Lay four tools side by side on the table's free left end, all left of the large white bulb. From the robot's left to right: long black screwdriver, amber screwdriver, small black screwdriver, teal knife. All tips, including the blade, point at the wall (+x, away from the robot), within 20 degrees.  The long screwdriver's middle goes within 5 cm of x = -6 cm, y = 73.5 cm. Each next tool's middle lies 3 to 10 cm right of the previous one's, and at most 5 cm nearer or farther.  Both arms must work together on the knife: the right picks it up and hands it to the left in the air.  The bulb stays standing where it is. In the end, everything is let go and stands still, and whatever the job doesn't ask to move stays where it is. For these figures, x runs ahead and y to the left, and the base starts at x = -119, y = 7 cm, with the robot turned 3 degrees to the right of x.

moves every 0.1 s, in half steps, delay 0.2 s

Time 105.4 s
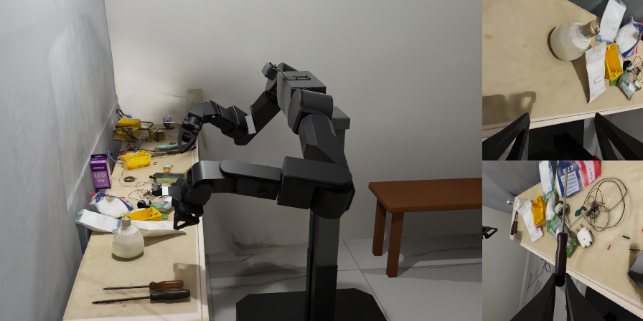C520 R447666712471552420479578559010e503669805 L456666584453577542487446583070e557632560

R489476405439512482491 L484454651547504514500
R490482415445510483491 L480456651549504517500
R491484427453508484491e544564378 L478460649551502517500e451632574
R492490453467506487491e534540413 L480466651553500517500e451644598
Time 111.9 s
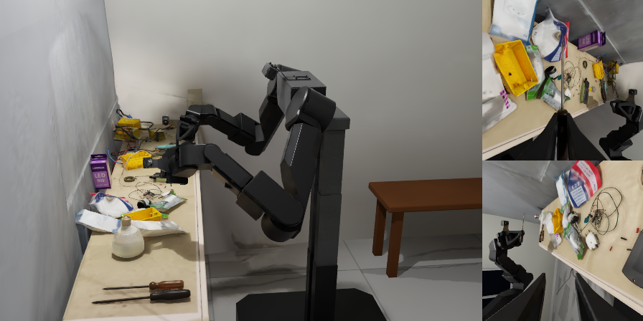C520 R443663730471539412484588544032e518675809 L442658630447559561493425566010e532658573

R461510655549500515500 L507522338442496493492
R461510657549502515500 L508526334443496491492
R463514657549500513500 L507530340446496493492
R465520657547500512500e516408546 L509534340446494493492
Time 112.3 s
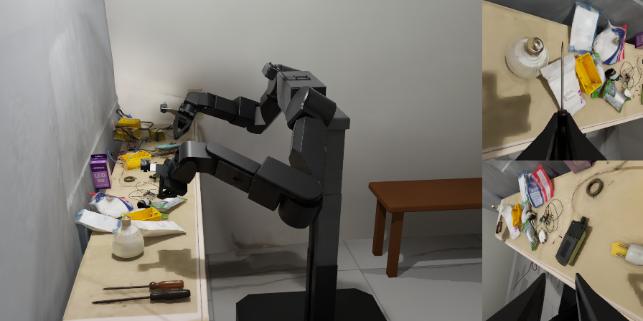C520 R438666759468563429472565571032e522656824 L444662599449581531494461592010e541639562

R465526657547502512500e513414537 L507560362459492492492
R471532660551502509500 L501580386473492493492
R470528652545500510500 L498602415485494493492
R470530650545500512500 L498618440495494491492
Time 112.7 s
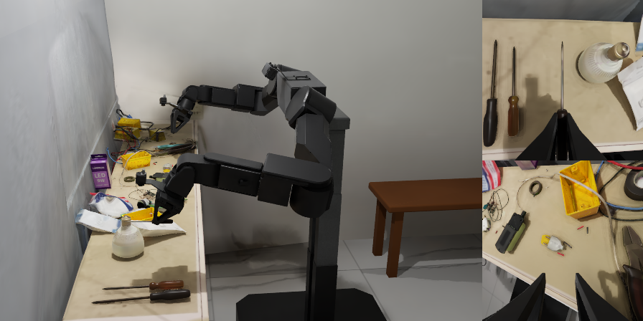C520 R432671789462580454463533587032e525641832 L443669572449586501493495600010e545630559

R471532654543502510500 L497596466501496492492
R474532650543502510500 L502570484505496492492
R474548604529504507500 L502532484
R479564556514506501500 L505516488
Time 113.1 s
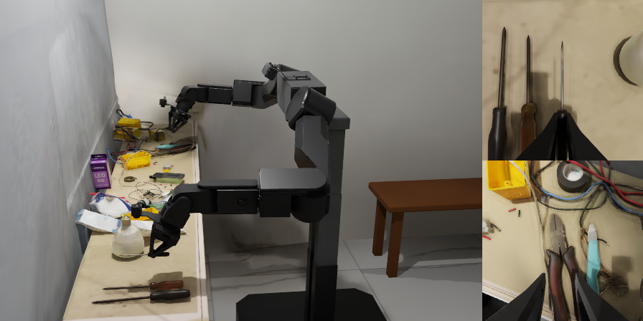C520 R426679817455587481457498590032e525635834 L442686563451587496492500600010e543634560

R481556514 L505510494
R486546495 L504510498
R490514499 L504510498
R493496507 L504510498
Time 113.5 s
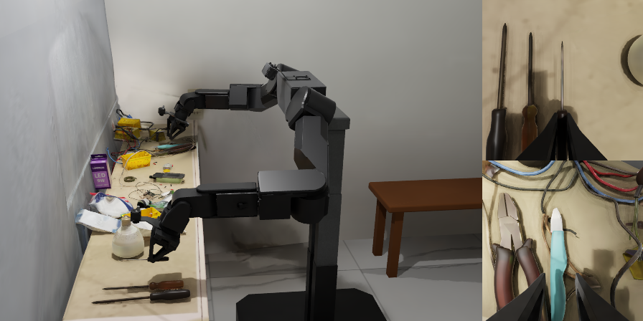C520 R423690827453588491459488590032e522638833 L442688561452588495491500600010e542635561

R495490506 L502508498
R495492506 L502506498
R495492506
R495492506
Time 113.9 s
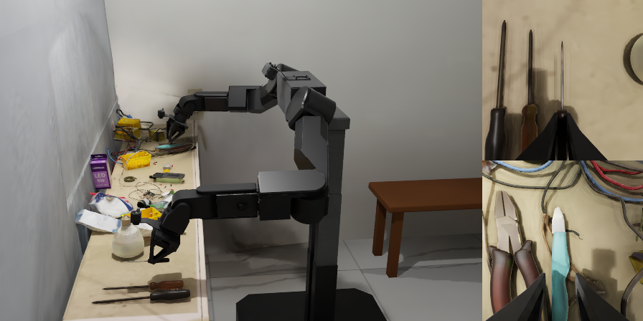C520 R422692826453588490459488590032e521639832 L442689561452588495491500600010e542635561

R496494504
R498496504
hold
hold
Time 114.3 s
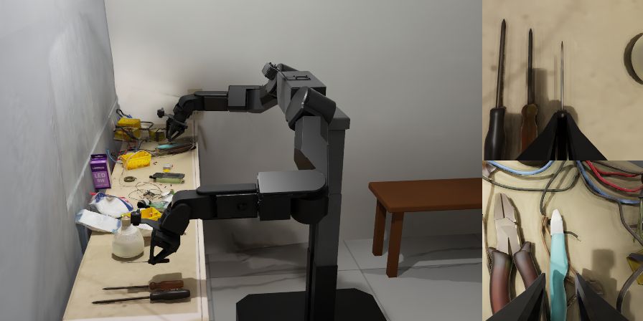C520 R422691827453588491459488591032e521639832 L442689561453588495491500600010e542635561

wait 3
R496508498 L500510500
R494518495 L498520500
R493528491 L498538502
R491534487496500500500 L498548502
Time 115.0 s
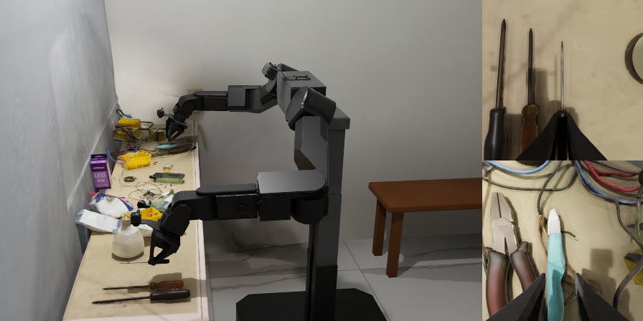C520 R421692828452588492460486590032e520639832 L442690561453588495491500600010e542636561

R491530489 L500542502
R492526495 L500530498
R494518495 L498514498
R497514494 L500510498
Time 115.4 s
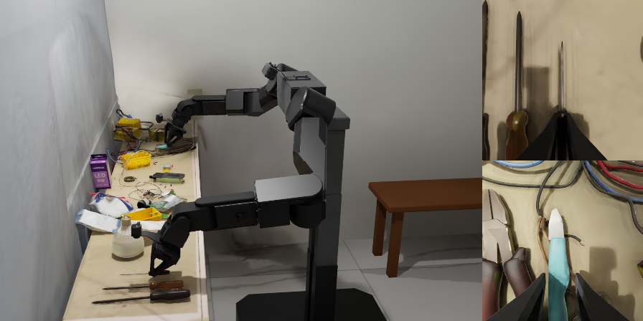C520 R419698827452587491460487591032e518642830 L442699561453588496491500600010e541639562

R499508494 L500506500
R498504496
R498502496
R498502496
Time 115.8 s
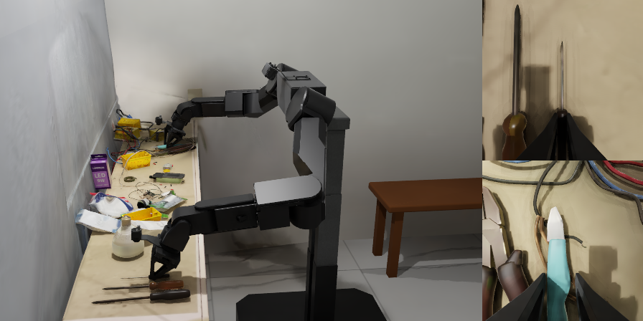C520 R419699826452587491460487591032e518643830 L442701561453588495491500600010e541640562

R499502494
R499502494
R500500496
hold
hold
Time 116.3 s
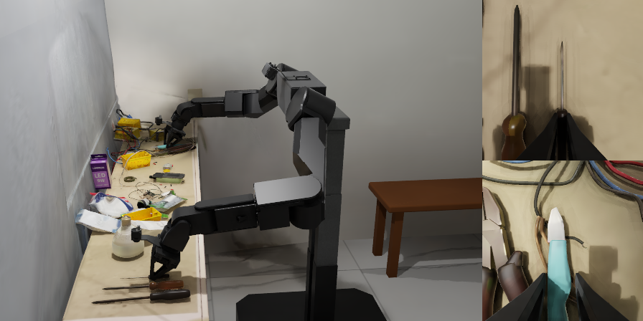C520 R419700826452587491460488591032e517643829 L442701561453588495491500600010e541640562

R500500498500500500468 L500498500500500502520
R500500498500500500468 L500498500500500502520
R500500498500500500477 L502498500500500500515
R502500498500500500478
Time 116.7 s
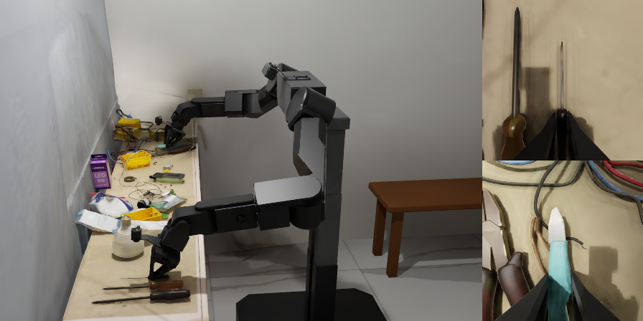C520 R419700826452587491460488591023e517643829 L442701561452588495491500600019e541640562

R500500498500500500478
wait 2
R504484500 L504484498
R508470503 L506472499
R518432506 L514432501
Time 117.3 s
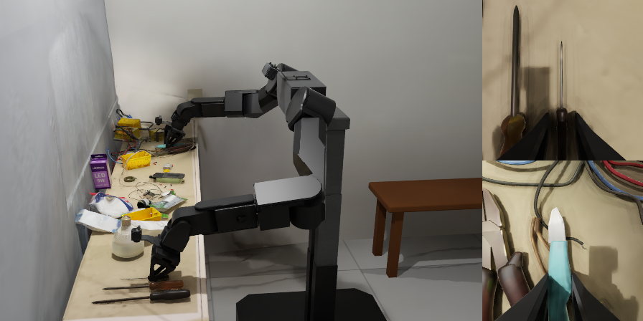C520 R419700826452587491460488591023e518643830 L442701561452588495491500600027e541640562

R524394518 L518396500
R520388478490502501490 L520374518505502507540
R515406429474502498490 L518374544515502507540
R510442372464498495490 L518398584527504507528
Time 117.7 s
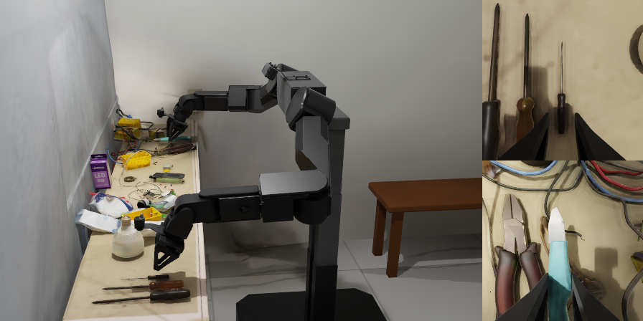C520 R423688825454588489461492592023e521639832 L445690562454589497489498599035e544635560

R510458354461500490490 L520418610537504508510
R507460340457498492490 L522436631543506508500
R505454342456500494490 L521438637547506509500e516528505
R504448348456500494490 L519442636547506509500e509548511
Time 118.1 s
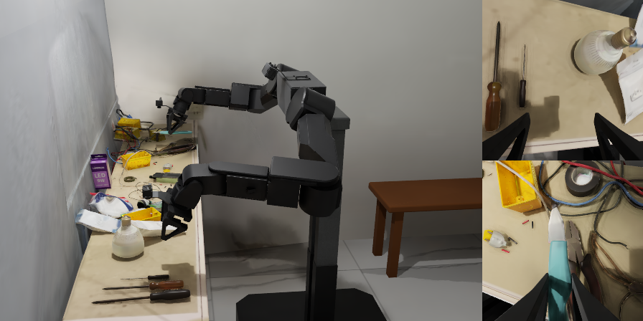C520 R426677798462585464467524591023e521642831 L450671583451584523488467594070e550631559

R502442348454500496490e466532475 L516448650555506511500
R502446348454500496490e463532470 L516460650553506511500
R510458350461498492490 L517464642551506511500
R511464340457500492490 L515468642555506511500
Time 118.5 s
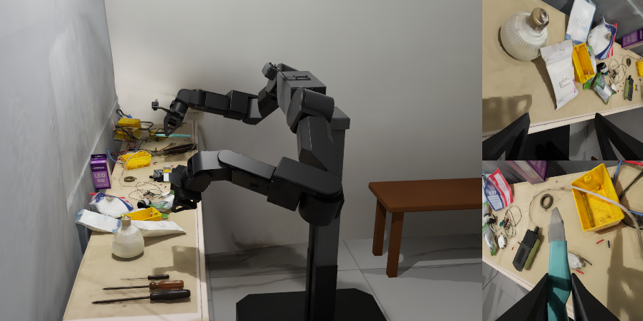C520 R426670772465573441473552581023e516651825 L453663606448570548489439578070e551639562

R513466339455500492490 L515476640557504509500
R513466343455500492490 L515484638557504509500e485650595
R511468346455500492490 L515486636559504510500e489656621
R513472346453500491490 L511486638563502510500
